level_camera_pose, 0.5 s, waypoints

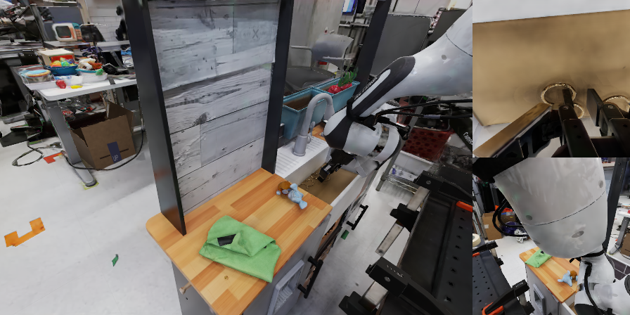R 347 525 667, -17 96 23, -76 2 -65, 22. Camera 449, 2 56 83, 100 -4 0
R587631417483596523424502435022

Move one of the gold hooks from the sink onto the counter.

R586634419483595525424503435007
